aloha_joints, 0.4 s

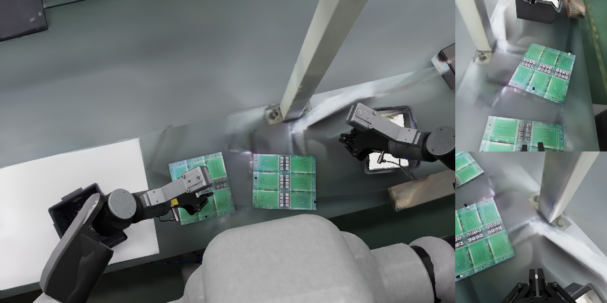R joints -52 49 33 -131 16 38 50, 269 -263 105, 37 45 -82, 77 -64 0, 3. L joints 14 57 22 -129 -8 31 -48, 233 77 72, 8 -66 -75, -99 -13 1, 14. Camera 113 54 1093, 19 -5 -98, -24 -97 0
[0.252, 0.996, 0.389, -2.247, -0.148, 0.541, -0.836, 0.20, -0.909, 0.857, 0.584, -2.286, 0.286, 0.661, 0.879, 0.04]

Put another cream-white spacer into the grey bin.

[-0.161, 0.680, 0.818, -2.124, 0.146, 0.801, -0.974, 0.21, -1.052, 0.730, 0.839, -2.142, 0.291, 0.523, 1.007, 0.00]
